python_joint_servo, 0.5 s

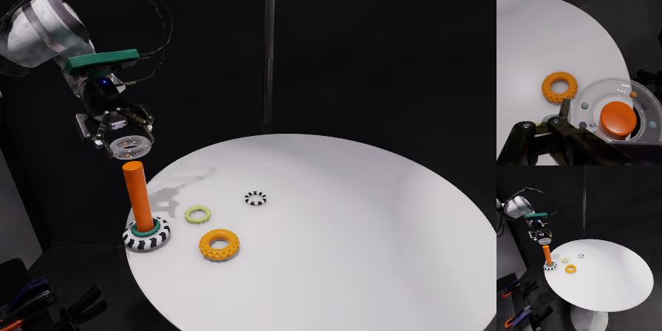R joints 23 13 15 -122 -41 95 -32, 438 122 223, 1 -79 -62, -100 -1 0, 86. Camera 186 -486 525, 60 63 -49, 72 -69 -1
arm.servo_j([0.393, 0.219, 0.258, -2.126, -0.722, 1.663, -0.563])
arm.gripper.move(0.086)

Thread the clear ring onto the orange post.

arm.servo_j([0.389, 0.204, 0.242, -2.186, -0.732, 1.708, -0.546])
arm.gripper.move(0.046)
